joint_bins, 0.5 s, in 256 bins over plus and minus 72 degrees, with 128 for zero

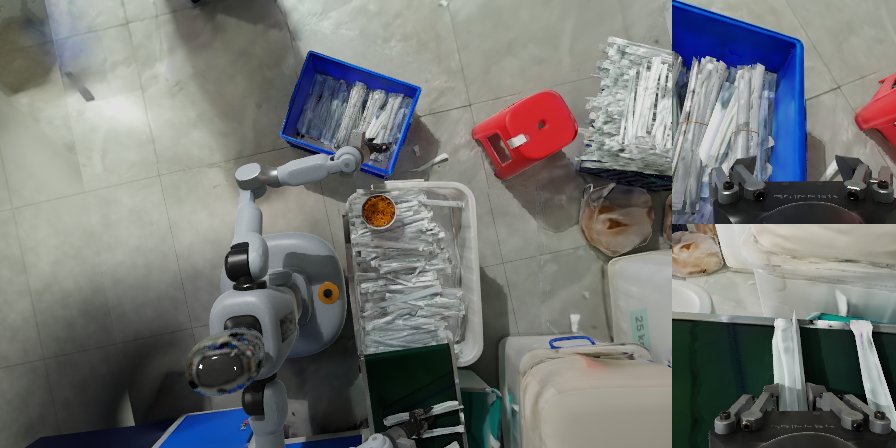R joints -55 0 -1 103 91 -22 9, 543 -461 475, 74 7 -67, 9 -100 0, 26. L joints 65 -39 -39 -91 -114 18 -62, 505 600 378, 52 32 -79, 83 -40 39, 78. Camera 343 285 2004, -4 0 -100, 99 -14 -4

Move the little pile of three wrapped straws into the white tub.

128 128 128 128 128 128 129 0 128 128 128 128 128 128 128 195
